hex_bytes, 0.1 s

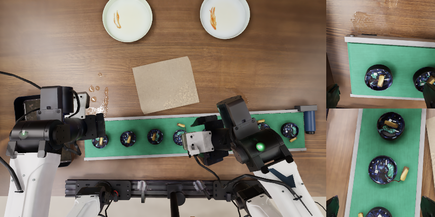R 101 609 -89, -50 86 -13, -15 6 99, 83. L -229 613 -47, 0 100 0, 99 0 12, 82. Camera 749, 0 100 1, 100 0 0

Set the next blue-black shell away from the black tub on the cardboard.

83F81C8718936F16401DE8497357FD7FC80275B1E4
